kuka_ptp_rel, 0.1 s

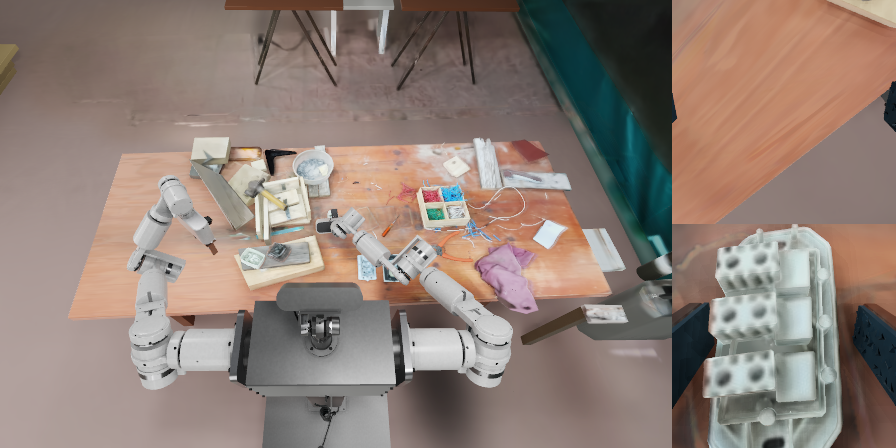R joints -37 111 49 -28 -4 50 43, 634 -30 15, 63 6 -77, 10 -99 0, 64. L joints -142 -66 123 -106 -63 133 -14, 408 426 227, -6 -2 -100, -66 -75 6, 94. Camera -165 -22 1336, 51 -1 -86, -1 -100 1

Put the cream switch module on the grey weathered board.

R: PTP_REL {A1 0.46, A2 0.28, A3 0.03, A4 0.86, A5 0.05, A6 -0.16, A7 0.16}
R: GRIP(22.2)
